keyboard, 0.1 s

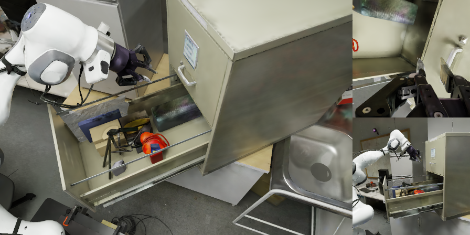R -83 550 530, 60 76 26, 57 -63 52, 32. Camera 1107, 0 83 56, 100 1 0

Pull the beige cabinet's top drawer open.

> d12 r3 s2 i2 e1
